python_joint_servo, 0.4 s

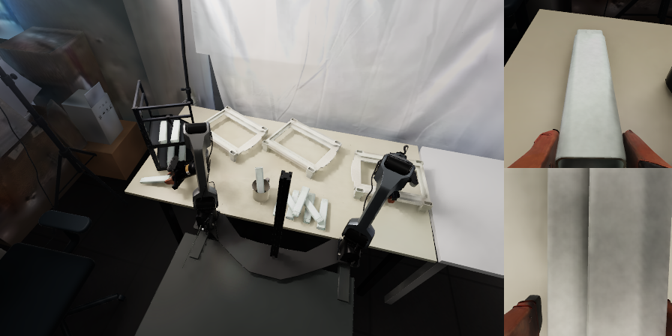R joints -20 111 -65 -19 46 81, 312 -476 44, 0 -25 -97, -100 0 1, 65. L joints 25 114 -25 -81 -56 8, 146 558 40, -14 85 -52, 99 16 0, 36. Camera -542 -38 1048, 64 17 -75, 25 -97 0
right.servo_j([-0.349, 1.933, -1.132, -0.327, 0.799, 1.414])
right.gripper.move(0.065)
left.servo_j([0.436, 1.983, -0.432, -1.421, -0.975, 0.148])
left.gripper.move(0.036)

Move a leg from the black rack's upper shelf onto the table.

right.gripper.move(0.024)
left.servo_j([0.437, 2.041, -0.415, -1.371, -0.945, 0.075])
left.gripper.move(0.000)
